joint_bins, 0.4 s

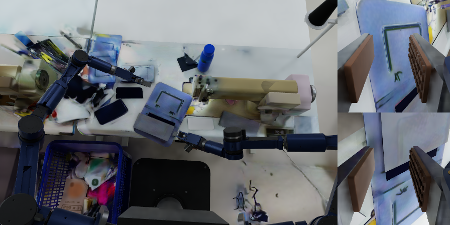R joints -12 53 -113 47 36 -46, 332 -17 68, 29 59 -75, 30 69 66, 30. L joints 22 68 -24 15 -74 -141, 579 150 73, -9 -80 -59, -38 -52 76, 29. Camera 144 20 1174, 26 1 -97, 5 -100 0

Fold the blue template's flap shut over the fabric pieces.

113 143 113 65 159 179 109 128 128 128 128 128 128 102
